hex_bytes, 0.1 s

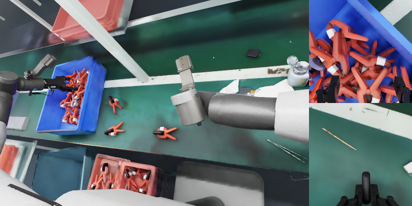R -131 623 287, -8 87 49, 99 1 15, 11. L -721 558 451, 23 90 38, 63 17 -76, 72. Camera 710, -40 83 39, 90 44 0

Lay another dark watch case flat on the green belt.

7F47FE800800800800FFF7F880A807800800800011
